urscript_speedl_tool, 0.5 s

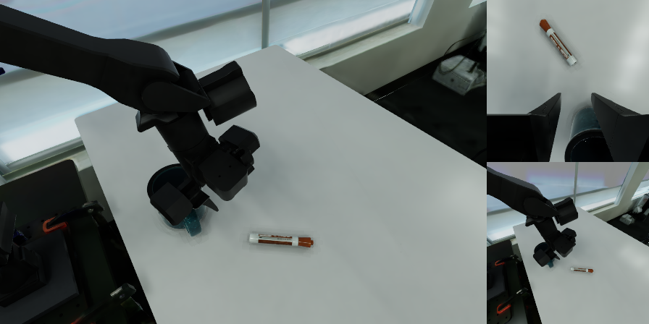R -50 403 283, 26 97 -4, -68 16 -71, 38. Camera 512, -2 74 67, 100 3 0

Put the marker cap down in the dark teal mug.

speedl(in_tool([0.046, 0.010, 0.081, 0.14, 0.37, -1.09]), a=5)
rq_move(141)
